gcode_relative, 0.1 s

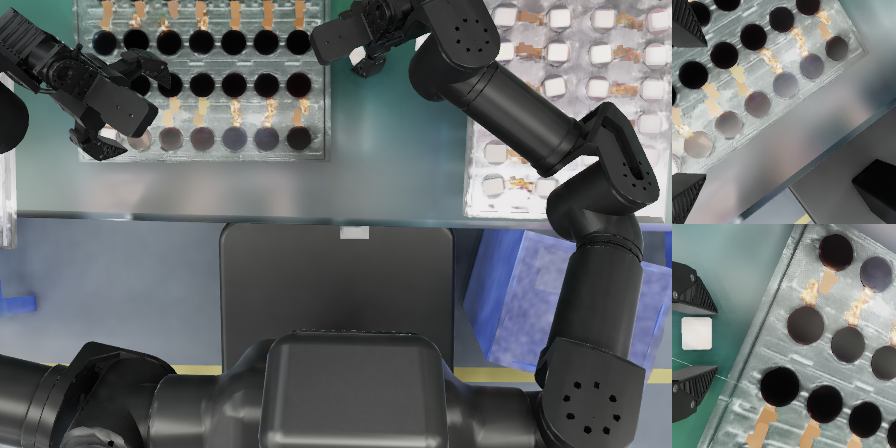R 463 -20 13, -11 25 -96, 91 41 0, 50. L 342 290 127, -15 -20 -97, -81 58 1, 108. Camera 276 7 1070, -10 0 -100, 1 -100 0

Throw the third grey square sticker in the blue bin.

T1 G91 G1 X0.0 Y0.0 Z0.0 A0.0 B0.0 C0.0 S49.0
T2 G91 G1 X0.0 Y0.0 Z0.0 A0.0 B0.0 C0.0 S107.5
